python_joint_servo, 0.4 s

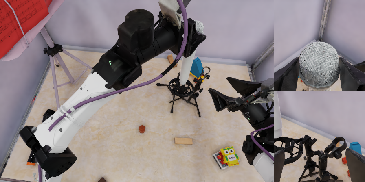R joints -11 80 41 57 -48 13, 410 -252 294, 77 61 19, 62 -78 -1, 82. L joints -39 121 138 -12 11 -9, 462 -114 461, 64 -77 8, -77 -62 15, 51. Camera 69 0 797, 49 5 -87, 11 -99 0
right.servo_j([-0.193, 1.397, 0.709, 0.998, -0.840, 0.221])
right.gripper.move(0.082)
left.servo_j([-0.679, 2.116, 2.408, -0.206, 0.197, -0.157])
left.gripper.move(0.051)

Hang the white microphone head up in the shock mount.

right.servo_j([-0.193, 1.397, 0.709, 0.998, -0.840, 0.223])
left.servo_j([-0.675, 2.125, 2.395, -0.177, 0.192, -0.167])
left.gripper.move(0.033)
